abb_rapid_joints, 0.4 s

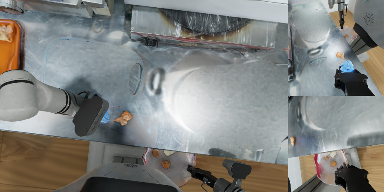R joints -51 107 -84 -113 -115 -90 157, 10 -232 -61, 9 49 -87, -15 -86 -49, 4. L joints -46 -64 131 115 84 69 -129, 199 118 73, -15 -34 -93, -91 41 -1, 37. Camera 278 15 808, -2 -4 -100, 12 -99 4
T_ROB_R: MoveAbsJ [-51.2,107.2,-83.9,-113.1,-115.3,-89.5,156.7], vmax, fine, tool0;
T_ROB_R: g_MoveTo 4.0;
T_ROB_L: MoveAbsJ [-46.3,-64.0,131.0,114.6,83.7,69.3,-128.6], vmax, fine, tool0;
T_ROB_L: g_MoveTo 36.8;

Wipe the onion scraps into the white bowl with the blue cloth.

T_ROB_R: g_MoveTo 0.0;
T_ROB_L: MoveAbsJ [-34.4,-54.9,127.3,115.4,80.0,67.2,-119.3], vmax, fine, tool0;
T_ROB_L: g_MoveTo 0.0;
